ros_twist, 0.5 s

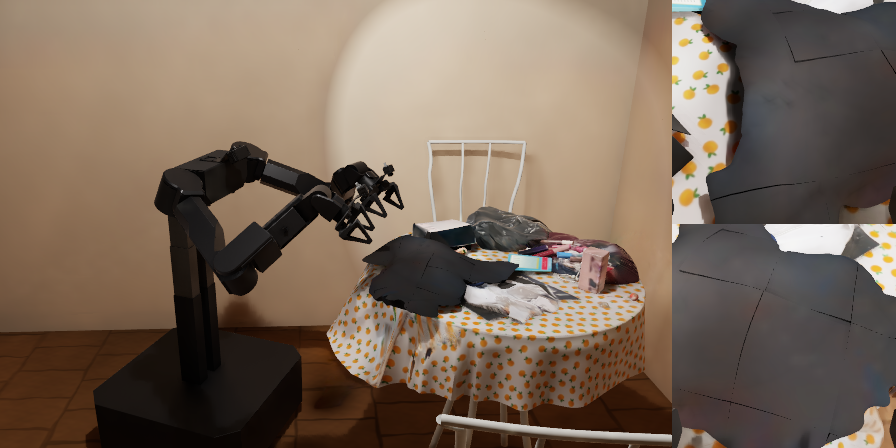R 700 -145 170, 79 20 -58, 24 -97 0, 98. L 701 77 169, 78 -21 -59, -25 -97 1, 99. Base. Camera 1206 -1695 792, -34 87 -34, 93 36 0

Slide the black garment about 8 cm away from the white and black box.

right_twist: {linear: {x: -0.002, y: 0.006, z: 0.042}, angular: {x: 0.01, y: -0.09, z: 0.02}}
right_gripper: {position: 0.100}
left_twist: {linear: {x: -0.003, y: 0.012, z: 0.044}, angular: {x: 0.01, y: -0.09, z: 0.00}}
left_gripper: {position: 0.100}
cmd_vel: {linear: {x: 0.000, y: 0.000}, angular: {z: 0.000}}
